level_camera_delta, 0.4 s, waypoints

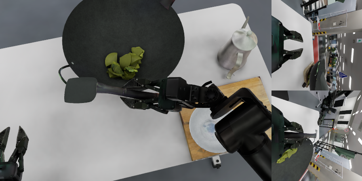R -31 752 261, -89 42 20, 13 -19 97, 24. L -371 849 177, -7 31 95, 100 0 7, 31. Camera 998, 0 94 34, 100 0 0

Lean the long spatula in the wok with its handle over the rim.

R549518642488536471476 L500500500500500500501
